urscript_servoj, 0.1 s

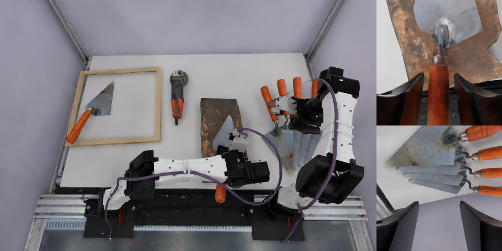R joints -19 86 88 -85 -11 -99, 269 -391 203, 16 16 -97, 98 -15 14, 61. L joints -83 127 116 -76 -40 -68, 140 -111 120, 64 3 -76, -17 -97 -18, 46. Camera -142 -19 964, 46 4 -88, 2 -100 -3
servoj([-0.3244, 1.4992, 1.5307, -1.4844, -0.2004, -1.7299]) # right
rq_move(77) # right
servoj([-1.4452, 2.2134, 2.0237, -1.3236, -0.7043, -1.1797]) # left
rq_move(120) # left

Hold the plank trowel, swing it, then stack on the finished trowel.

rq_move(80) # right
servoj([-1.4474, 2.2067, 2.0135, -1.3228, -0.6792, -1.1754]) # left
rq_move(111) # left
